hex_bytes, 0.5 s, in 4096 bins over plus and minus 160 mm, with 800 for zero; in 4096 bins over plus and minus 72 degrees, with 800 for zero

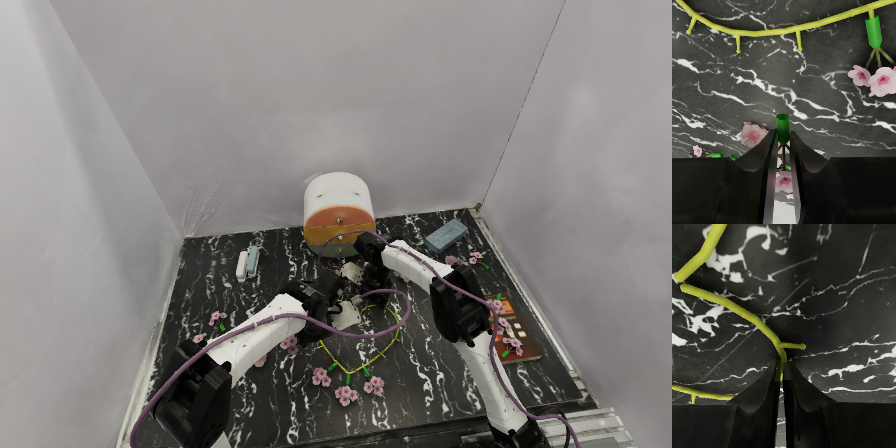R 110 876 507, -16 99 -6, 27 10 96, 5. L -99 787 361, 2 98 22, 34 20 -92, 9. Camera 892, -2 72 70, 100 3 0

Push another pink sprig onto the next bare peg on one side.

800800800800800800FFF8418BEA808157B480BFFF
